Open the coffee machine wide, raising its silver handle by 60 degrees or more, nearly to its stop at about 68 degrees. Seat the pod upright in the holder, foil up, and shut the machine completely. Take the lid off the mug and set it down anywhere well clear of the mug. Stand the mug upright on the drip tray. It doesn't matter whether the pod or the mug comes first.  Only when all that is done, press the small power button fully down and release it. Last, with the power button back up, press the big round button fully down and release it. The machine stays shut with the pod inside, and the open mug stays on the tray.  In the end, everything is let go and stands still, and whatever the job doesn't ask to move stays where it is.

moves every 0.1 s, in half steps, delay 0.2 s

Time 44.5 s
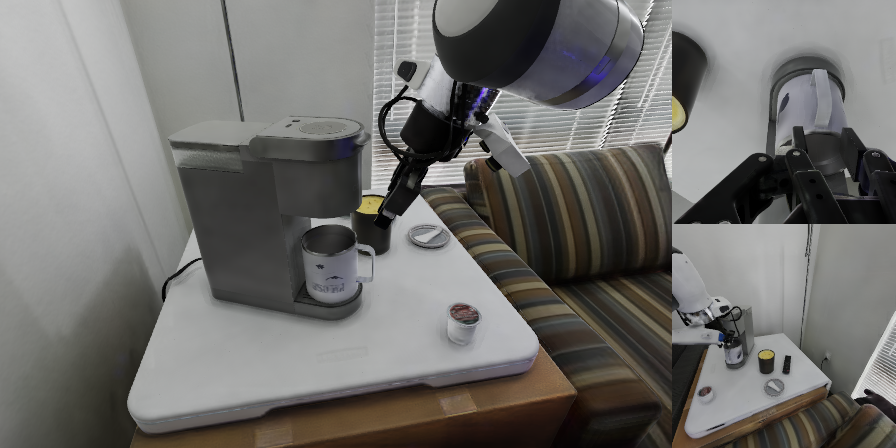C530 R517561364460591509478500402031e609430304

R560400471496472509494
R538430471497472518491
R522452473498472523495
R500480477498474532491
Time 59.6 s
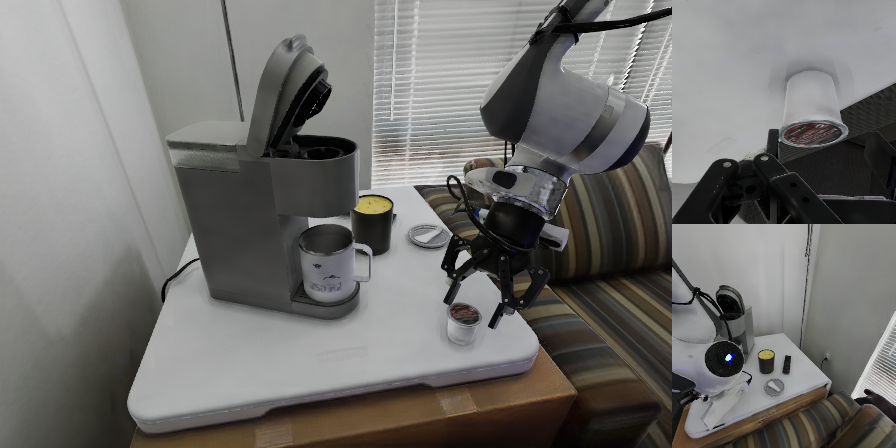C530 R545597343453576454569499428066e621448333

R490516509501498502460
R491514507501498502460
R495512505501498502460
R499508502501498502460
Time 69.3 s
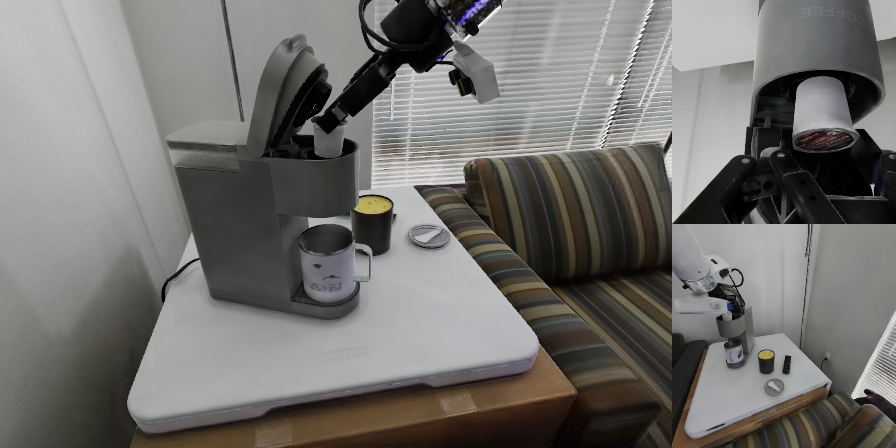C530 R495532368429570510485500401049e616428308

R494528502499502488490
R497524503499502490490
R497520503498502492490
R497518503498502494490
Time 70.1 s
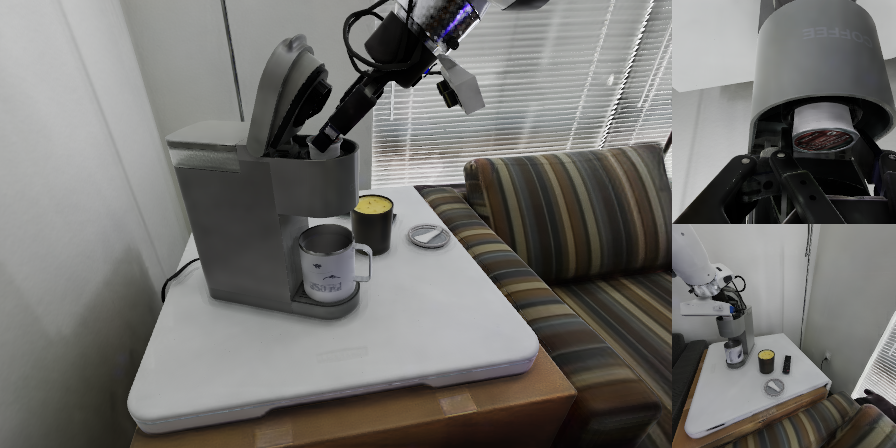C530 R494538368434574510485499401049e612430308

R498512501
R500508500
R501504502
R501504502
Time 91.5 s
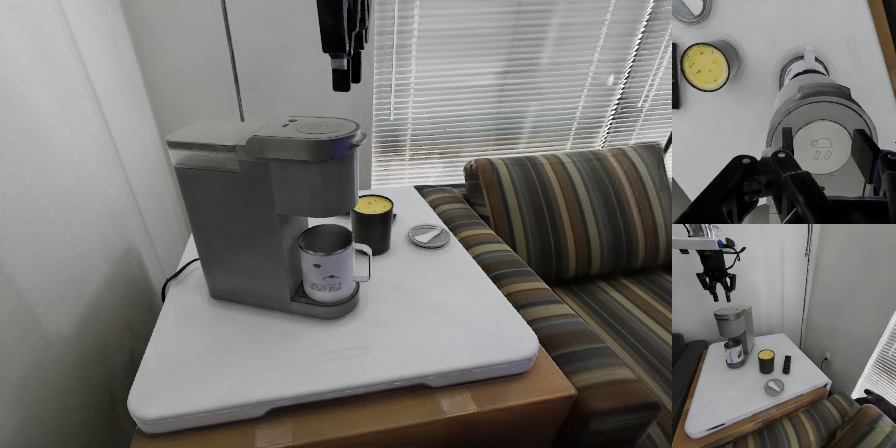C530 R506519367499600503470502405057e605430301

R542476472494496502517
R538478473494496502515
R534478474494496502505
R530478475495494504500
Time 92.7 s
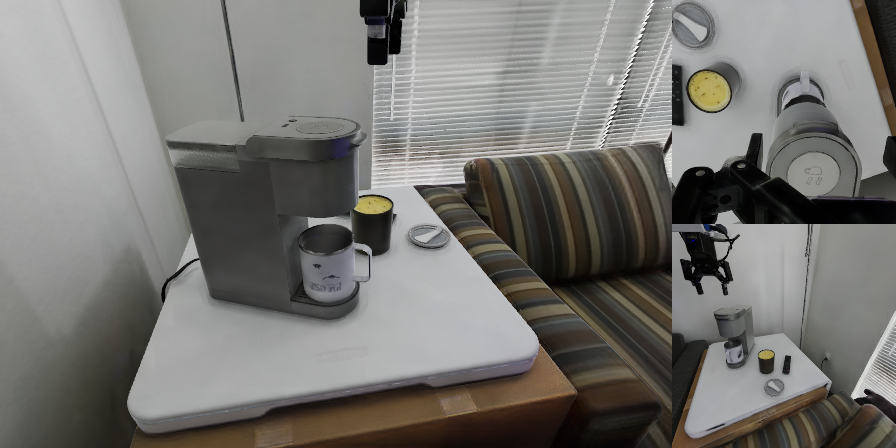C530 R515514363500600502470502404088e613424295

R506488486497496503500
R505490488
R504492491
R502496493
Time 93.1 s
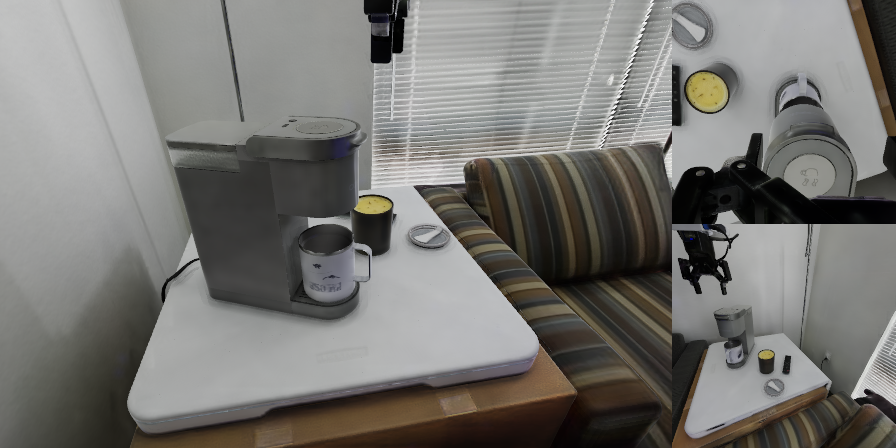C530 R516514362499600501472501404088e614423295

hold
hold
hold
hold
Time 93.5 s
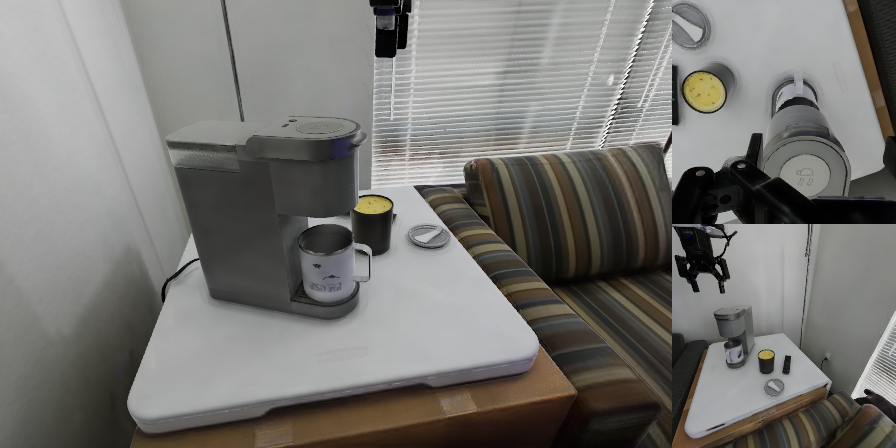C530 R516513361499600501472500404088e615422294

R497502503
R497502503
R497502503
R497502503
R497502503
R497502503
R497502503
R497500503
R497500503
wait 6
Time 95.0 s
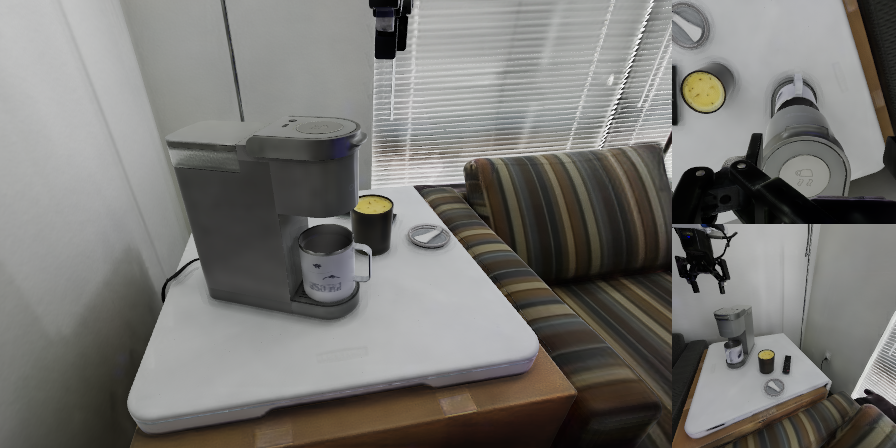C530 R516513361498600501472500404088e615422294

hold
hold
hold
hold
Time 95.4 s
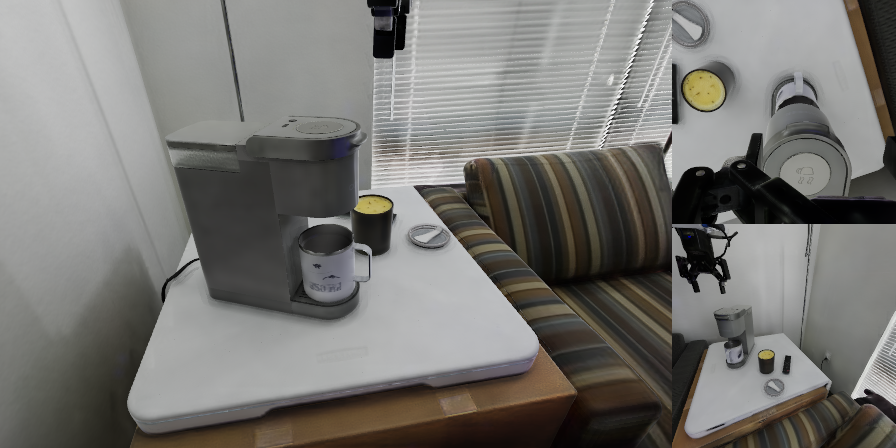C530 R516513362498600501472500404088e614423294

hold
hold
hold
hold
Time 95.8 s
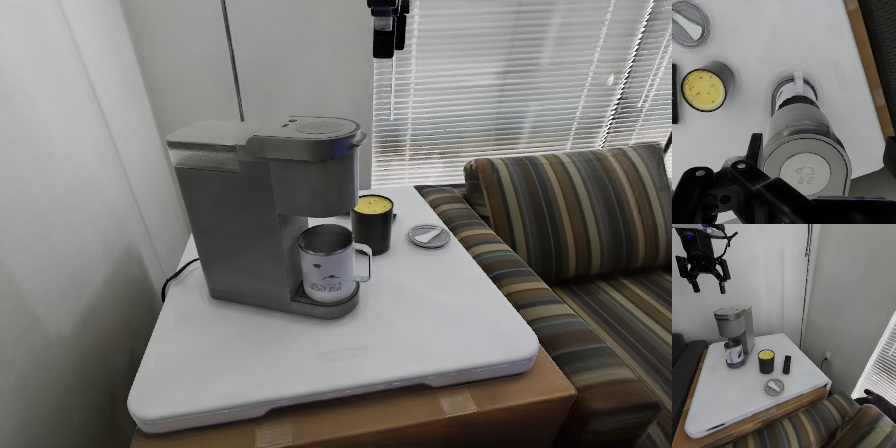C530 R516513362498600501472500404088e614423294

hold
hold
hold
hold
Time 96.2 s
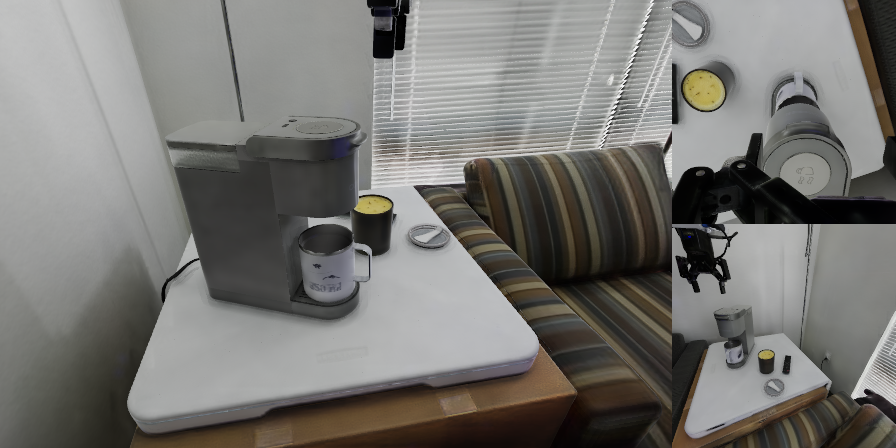C530 R516513362498600501472500404088e614423294

hold
hold
hold
hold
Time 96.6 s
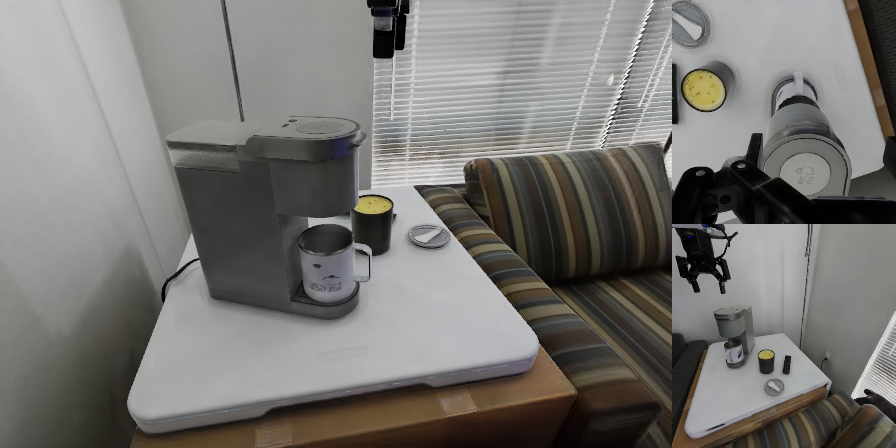C530 R516513362498600501472500404088e614423294

done
